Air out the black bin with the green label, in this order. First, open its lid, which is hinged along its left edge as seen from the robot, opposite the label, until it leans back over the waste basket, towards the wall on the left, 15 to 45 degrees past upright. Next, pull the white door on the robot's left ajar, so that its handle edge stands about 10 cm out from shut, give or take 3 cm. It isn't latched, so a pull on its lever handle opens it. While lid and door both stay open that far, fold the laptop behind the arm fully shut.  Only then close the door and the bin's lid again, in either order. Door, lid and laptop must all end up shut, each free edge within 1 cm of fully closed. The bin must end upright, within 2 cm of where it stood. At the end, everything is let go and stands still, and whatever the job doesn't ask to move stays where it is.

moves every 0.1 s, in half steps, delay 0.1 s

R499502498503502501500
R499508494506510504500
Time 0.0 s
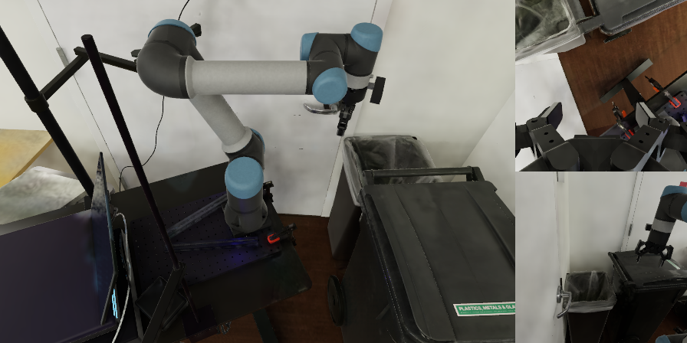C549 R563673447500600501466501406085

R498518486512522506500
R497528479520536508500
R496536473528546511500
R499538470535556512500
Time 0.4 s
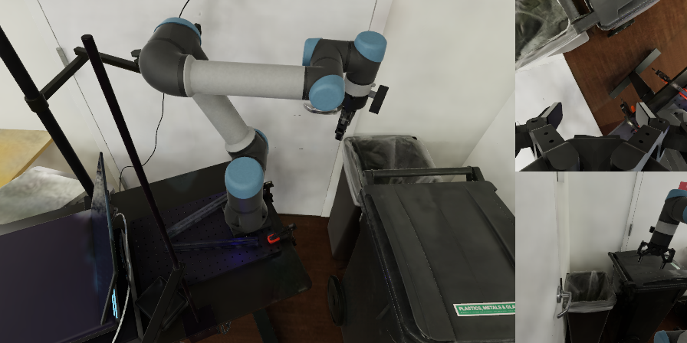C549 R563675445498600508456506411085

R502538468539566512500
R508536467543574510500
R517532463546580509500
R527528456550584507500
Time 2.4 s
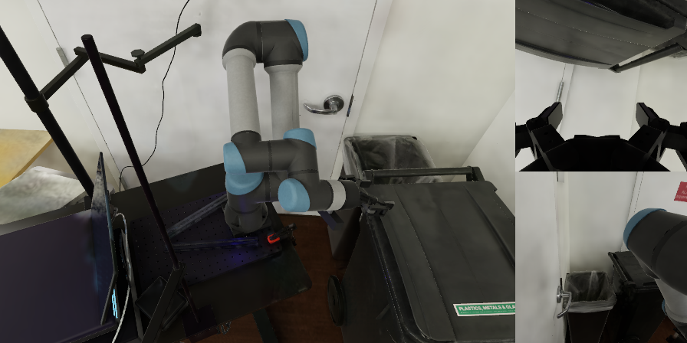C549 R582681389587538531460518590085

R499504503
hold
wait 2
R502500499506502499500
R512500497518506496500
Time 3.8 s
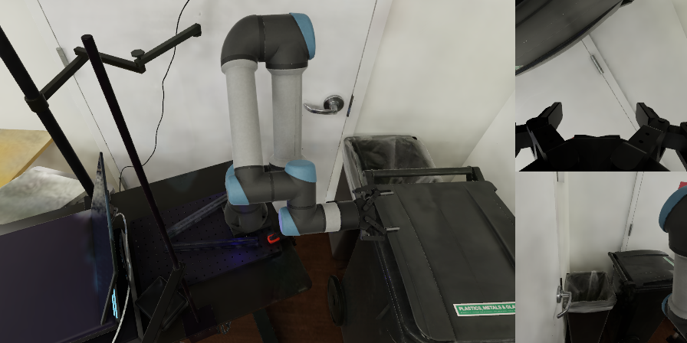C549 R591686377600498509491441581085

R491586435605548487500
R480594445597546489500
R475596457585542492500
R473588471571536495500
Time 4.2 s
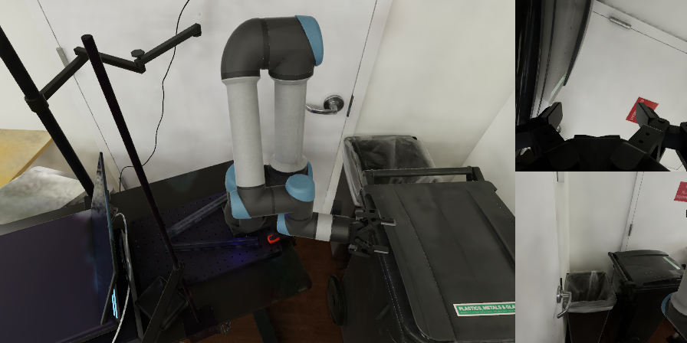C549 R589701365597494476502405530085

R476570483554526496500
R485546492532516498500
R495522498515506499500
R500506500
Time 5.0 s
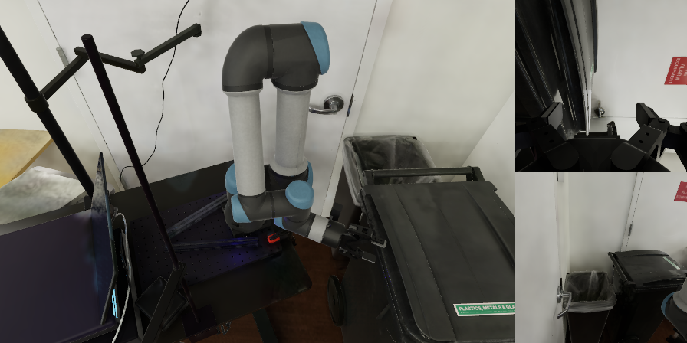C549 R585713362592503460503400499085

R511510508502502504460
R515514513502504508460
R515514513502502508460
R517514512502502508471
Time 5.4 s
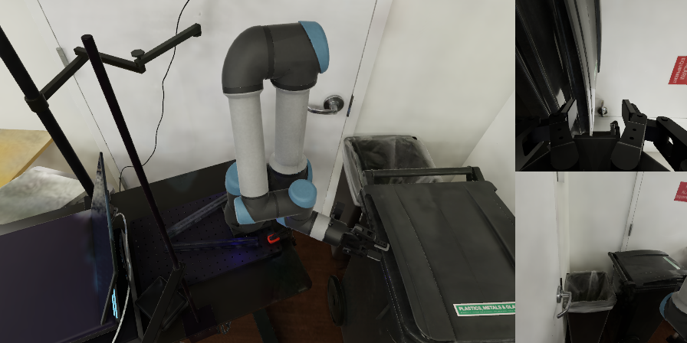C549 R586715363591506459505400497047

R517514512503502505483
R517514512503502505500
R517514512503502505500
R517516512503502507500
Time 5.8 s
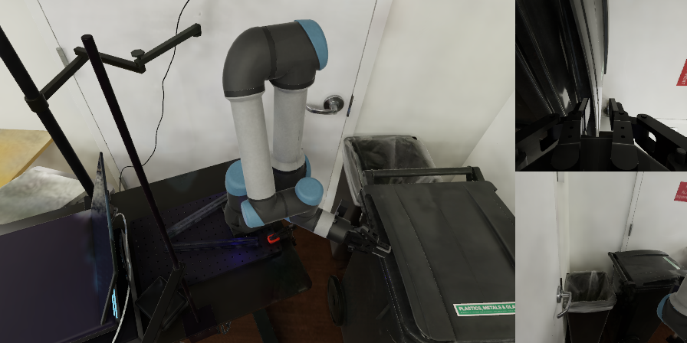C549 R589718365590510458509401496024

R517516512503504507500
R520510515502504504500
R524504517501504502500
R520498515
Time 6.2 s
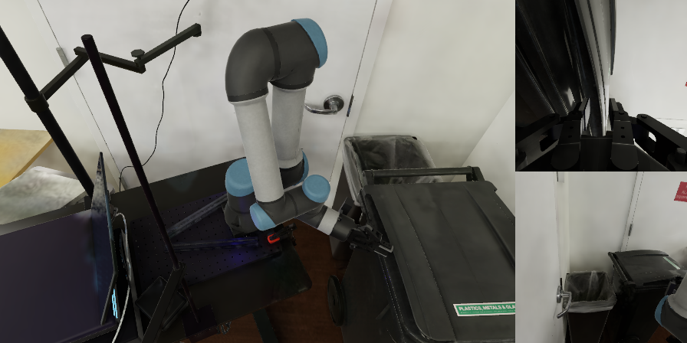C549 R592720367589514456512401493024

R520498515500504500500
R522500514
R522500514
R518500509500502500500
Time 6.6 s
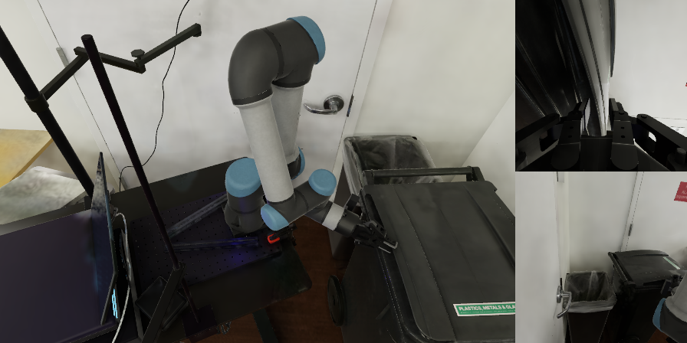C549 R595720370588514454512401493024

R509496505496502500500
R504494505493502499500
R499482503489500496500
R501472506487500495500
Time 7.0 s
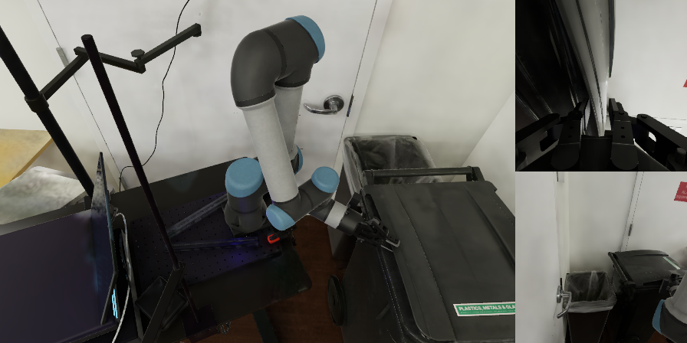C549 R597720371587513452512401495024

R501466506485500496500
R502464508485500496500
R502464508485500496500
R501462511484500494500
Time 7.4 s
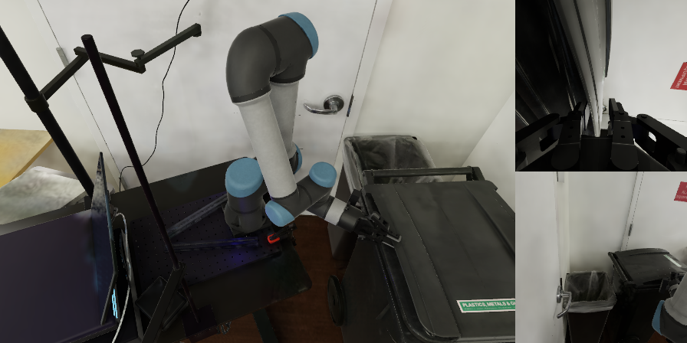C549 R597714372587507451510401503024

R501462511484498494500
R502468508487498495500
R502470508487498495494
R501468511487500495494
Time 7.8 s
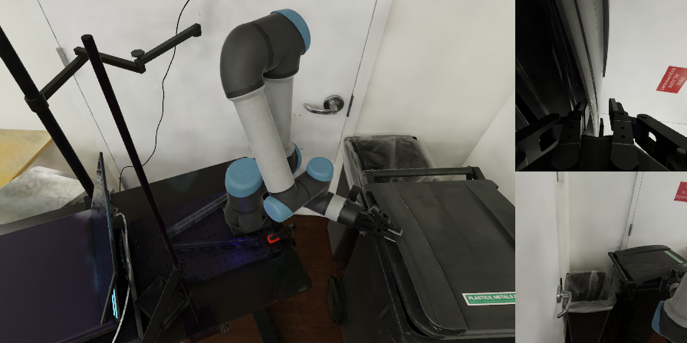C549 R597709374587501451508401512024

R502460513484500494495
R502460513484500494500
R502460513482498495500
R501466511487498495500
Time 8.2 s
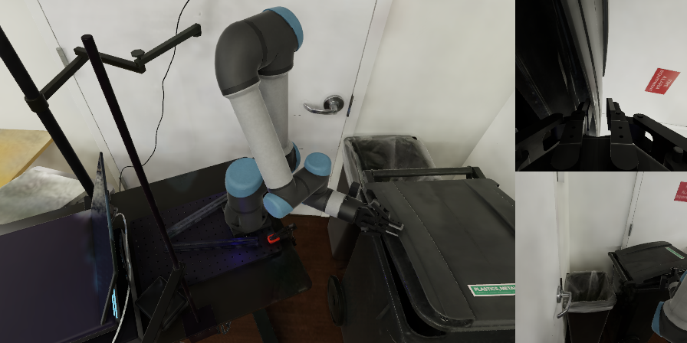C549 R597704375587496451506402519018

R502478508492498497500
R504490503
R503494501
R503494501
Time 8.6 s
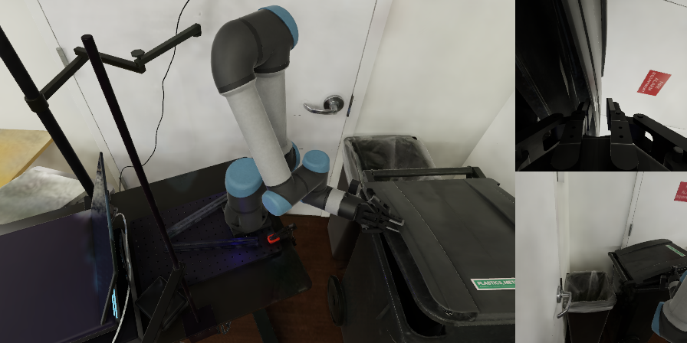C549 R597701377587492452504403523018

R503494501
R503494501
R503496501
R503496501
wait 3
R501486506493500499494
R501476511488500497494
R498466514485500496494
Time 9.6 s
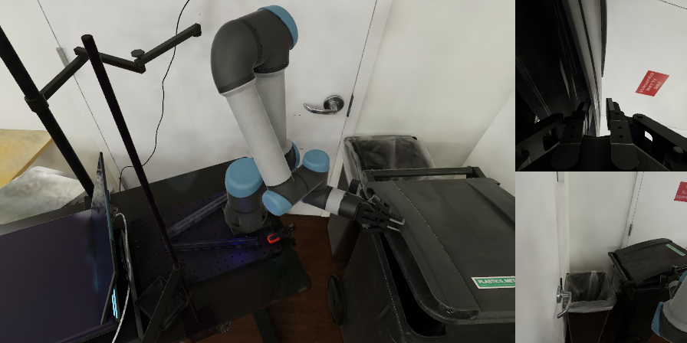C549 R597700377587491452504403525018

R498468514487500495500
R498468514487500495500
R499474512488500497500
R498474514488500497500
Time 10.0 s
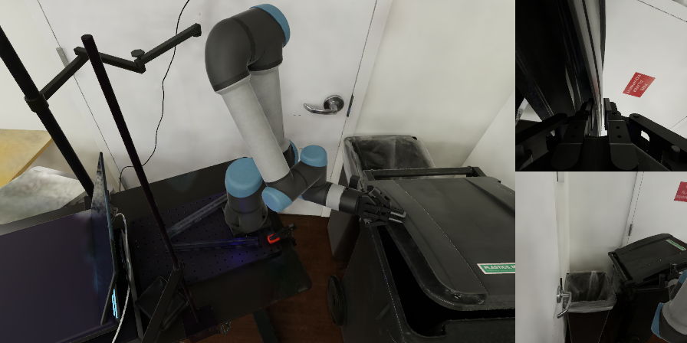C549 R597695379587485453501406533012

R497474517488500497500
R496472520488500497500
R496472520486500498500
R496472520486500498500
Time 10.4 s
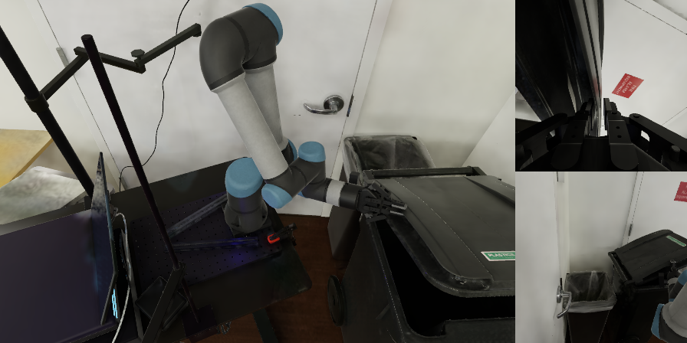C549 R597690382587479455500409541012

R497476517488500497500
R497478517488500499500
R498478519488500499500
R497474521488500497500
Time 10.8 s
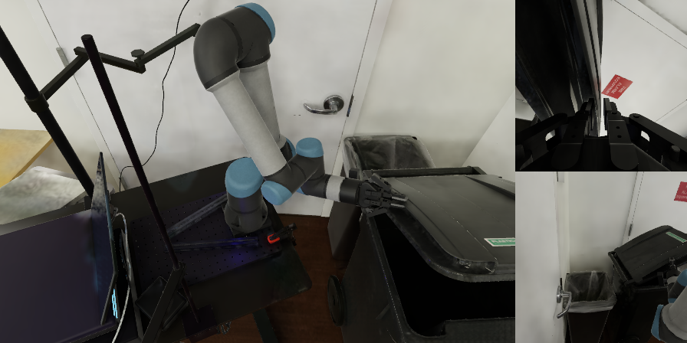C549 R596684386587474457498413549012

R497474521488500497500
R497474521488500497500
R497476521486500498500
R497476521488500497500
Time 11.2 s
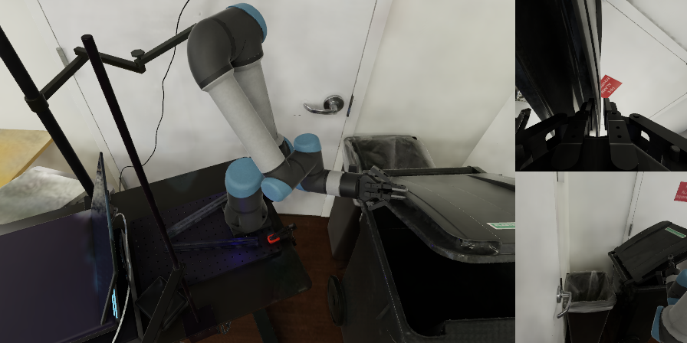C549 R596679390586469460497417556012

R496478524487500500500
R496478524488500499500
R496478524487500500500
R498478523488500499500
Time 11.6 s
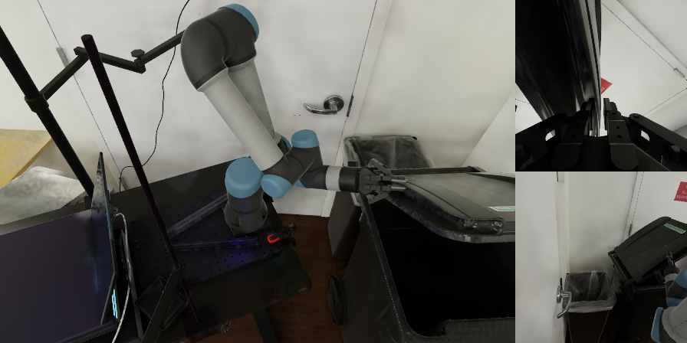C549 R596675394586465463496422563012

R499478525487500500500
R499484516491500500500
R498486519491500500500
R497484521490500498500
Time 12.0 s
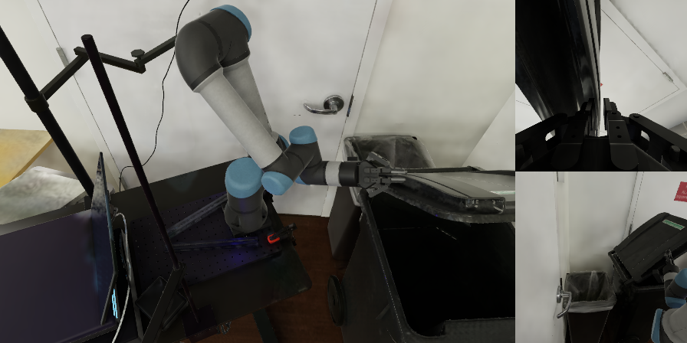C549 R595671398586462465495427568012

R498480528488500499500
R497480526488500499500
R497482526488500499500
R497482526487502500500
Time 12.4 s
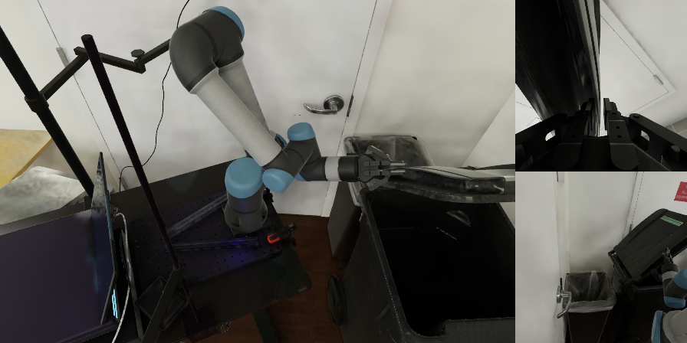C549 R595668402586460468495431572012

R499486521491502500500
R499486521491500500500
R498488523491500500500
R498484528487500500500
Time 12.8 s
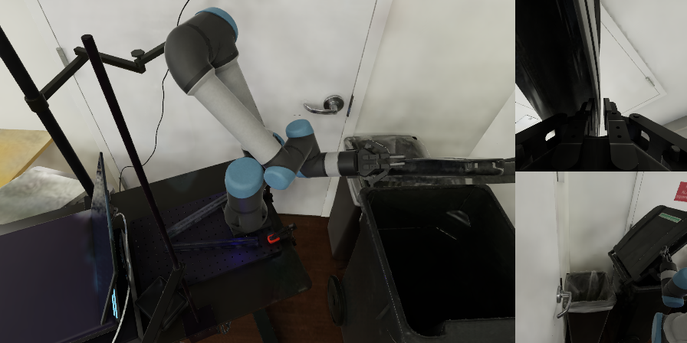C549 R595665406585457471495437577012

R497486530487500500500
R499486530487500500500
R499484530488500499500
R498488523491500500500
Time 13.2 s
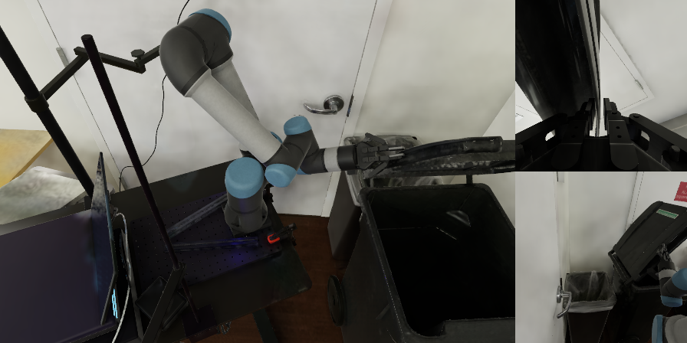C549 R595662411585454474494444582012

R498490523491500500500
R497490526489502501500
R498490532488502499500
R498490532488500499500
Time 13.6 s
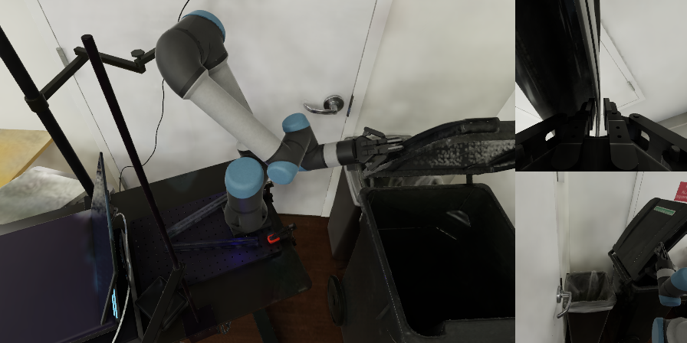C549 R594659416585452477495449586012

R500490531488500499500
R499490530487500502500
R499492525490500503500
R499494525489500501500
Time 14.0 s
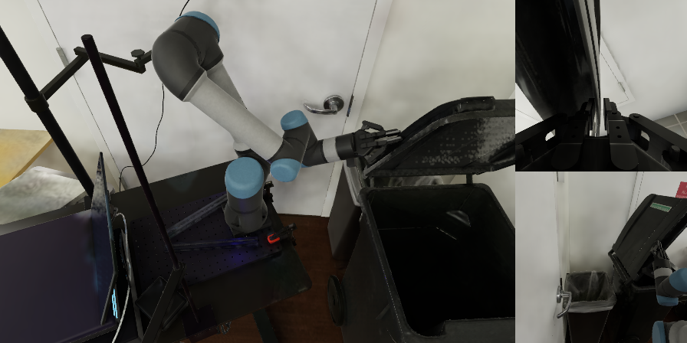C549 R594657421584450480494455589012

R500496527489500501500
R500494531488500499500
R498496532489500501500
R498496532489500501500
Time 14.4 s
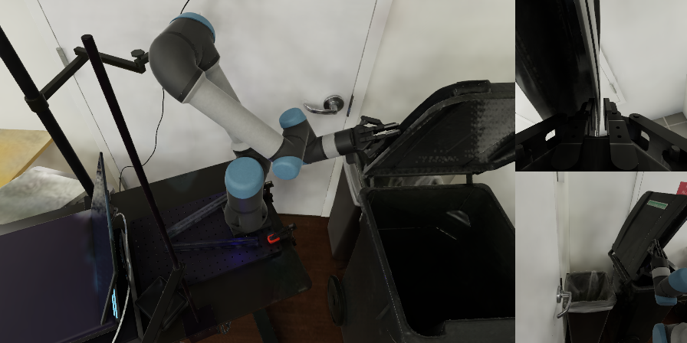C549 R593655427584448484494462592012

R498496532487502502500
R501498524489502501500
R499498525489502501500
R500500527489500501500
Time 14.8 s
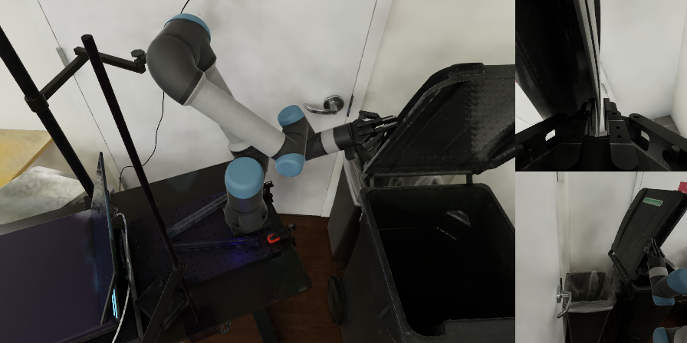C549 R593654432584447488495469595012

R498500532487500502500
R500500531487500502500
R500500531489500501500
R500500533489500501500
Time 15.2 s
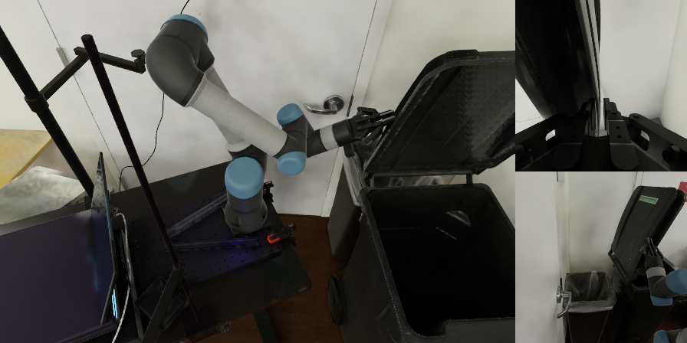C549 R593653438584446492494477597012

R499502525491500500500
R499502525489500501500
R499504525489500501500
R500506533487500502500
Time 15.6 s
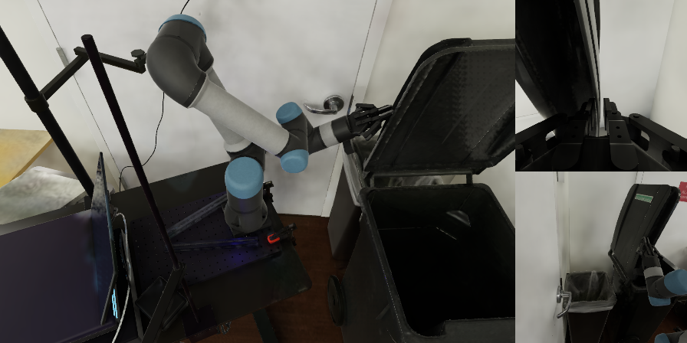C549 R592652443583445496494483598012

R500506533487500502500
R500506533487500502500
R500504531487502502500
R500504522492502502500
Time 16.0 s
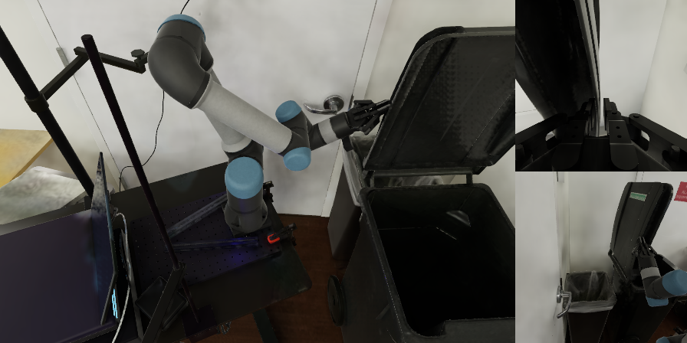C549 R592653449584445500494491599012

R500506522492502502500
R499508525489500501500
R499510534487500500500
R500510533487500502500
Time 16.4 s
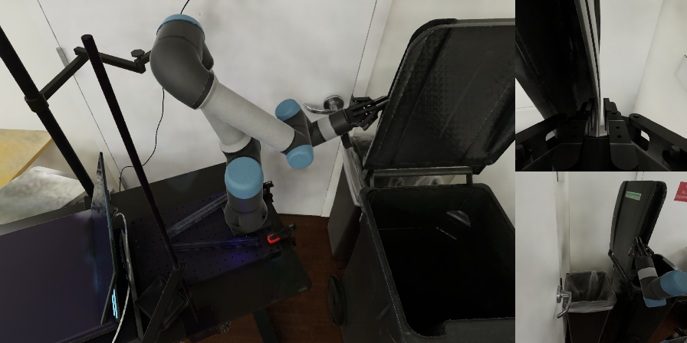C549 R592653453583445503494496600012

R500510533487500502500
R500510531487502502500
R501510524489502501500
R501510524492502502500
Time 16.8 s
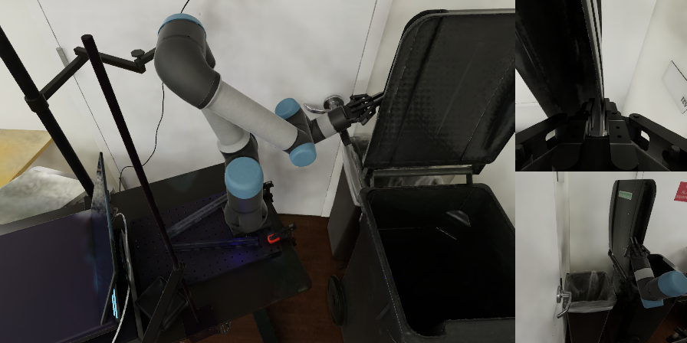C549 R591653460583445508494505600012

R501512524490500503500
R499514530487500502500
R499514530487500502500
R500514531487502502500
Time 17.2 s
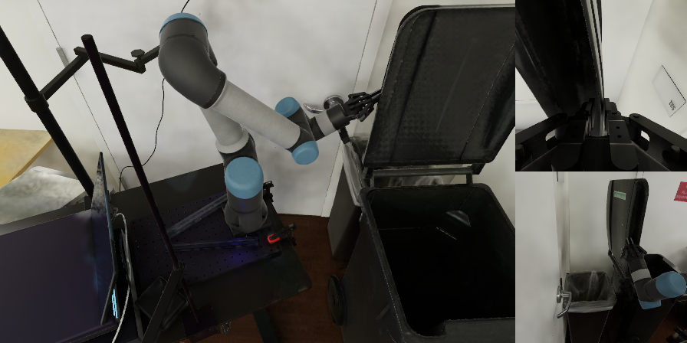C549 R591655465583446511494512599012

R500514531487502502500
R501512524489502501500
R500512522491500500500
R501514524489500501500
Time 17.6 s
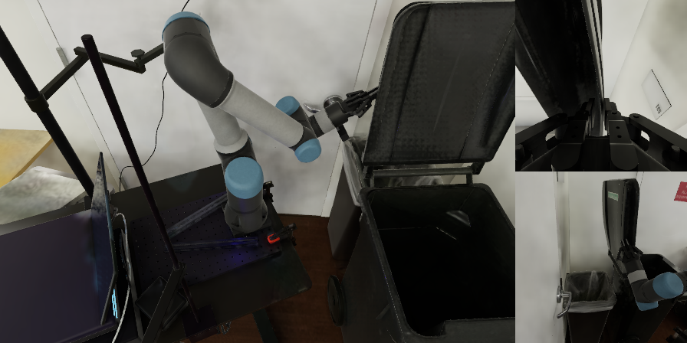C549 R591656471583446515495519598012

R501518529487502502500
R501518530487502502500
R501518530487502502500
R501518529487502502500
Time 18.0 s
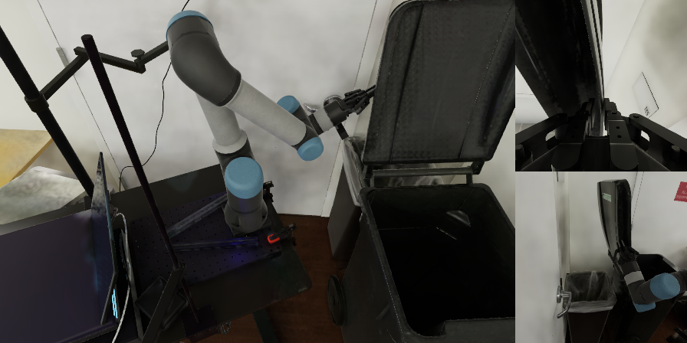C549 R590658476583447519495526596012

R500516522489502501500
R500518522491502500500
R502518523489502501500
R502522528487502502500
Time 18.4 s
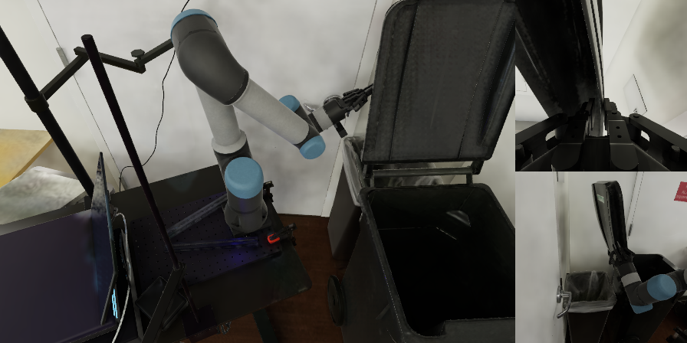C549 R590660481583448522496533594012

R501522526487502502500
R500522527489502501500
R500522527489502501500
R500520522489502501500
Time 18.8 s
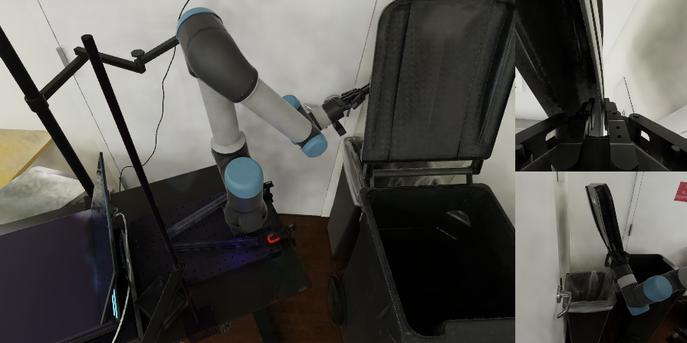C549 R590663486583450525496539592012

R502520521489502501500
R502522521489502501500
R501524524487502502500
R501526524487502500500
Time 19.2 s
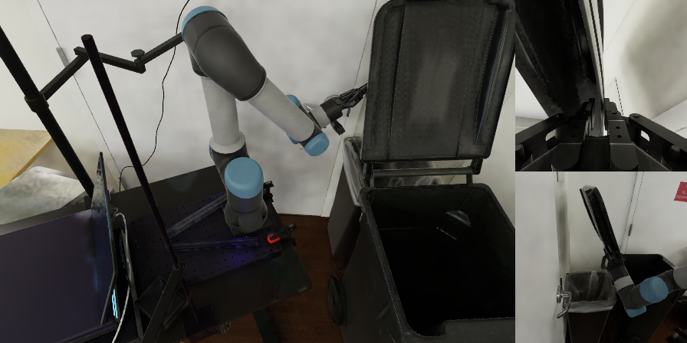C549 R590666491583451528497546589012

R501526524487502500500
R501526524488502499500
R501522520489502501500
R501522520491502500500
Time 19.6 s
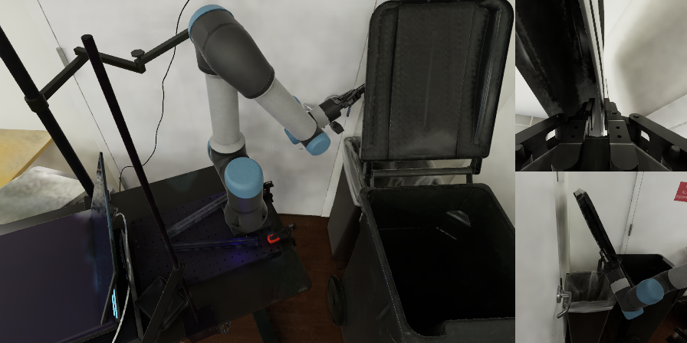C549 R589670496582453531498553585012

R502522519489502501500
R502524517491502500500
R502520514492502502500
R501518511494502501505
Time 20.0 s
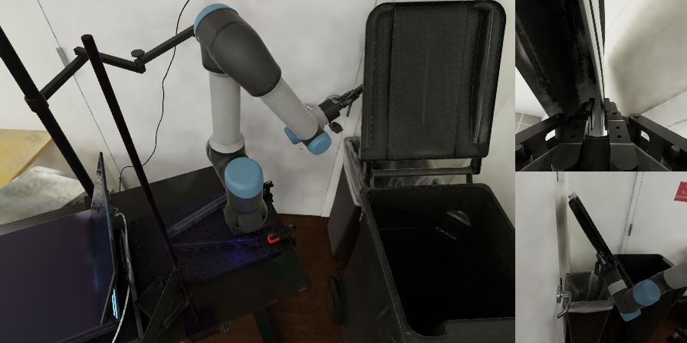C549 R589673500582454534498558582012

R502516508494502501505
R503514505496502500508
R502512504
R498508501
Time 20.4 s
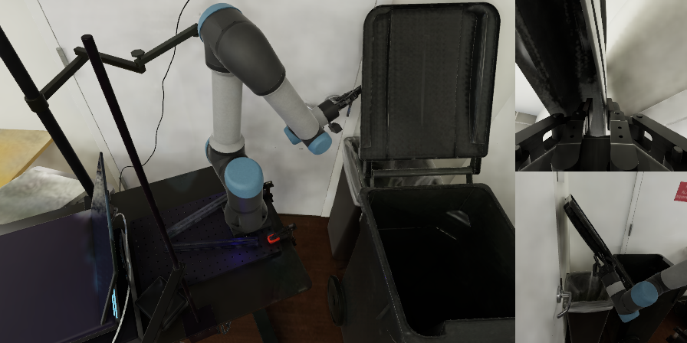C549 R589675502582455535499560580019

R495506498
R483504497
R475504494
R471504494
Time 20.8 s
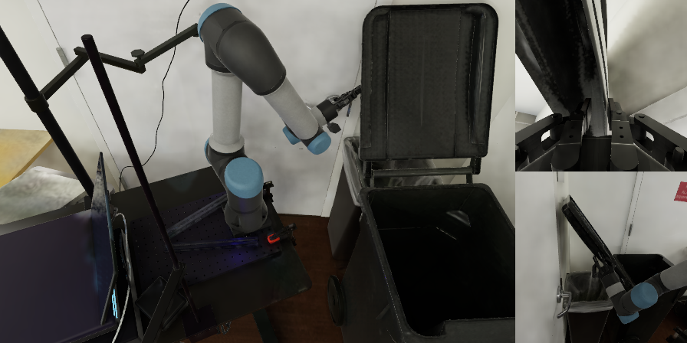C549 R587675502582455535499560580020

R475504494
R478506495
R484506494
R483500502498502501525
